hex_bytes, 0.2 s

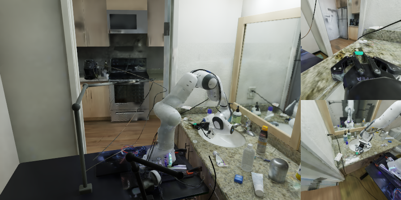R 388 731 1597, -64 22 73, 75 0 66, 30. Camera 744, 0 30 95, 100 0 0

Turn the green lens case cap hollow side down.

7FC7FF8017FD7F9804FEF
